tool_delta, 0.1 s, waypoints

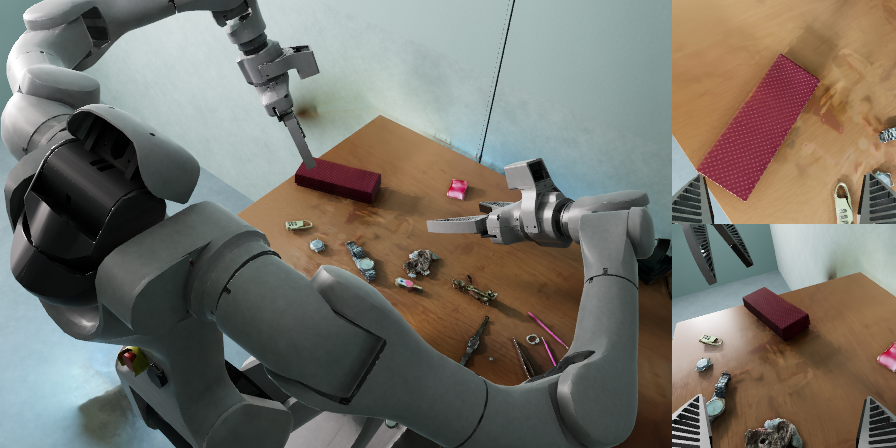R 227 839 835, -53 59 61, 82 17 54, 119. L -60 861 1053, 36 93 -12, 20 -20 -96, 119. Camera 983, 0 72 70, 100 0 0

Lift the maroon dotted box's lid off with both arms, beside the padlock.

R524518518507487476500 L526481500507479535500
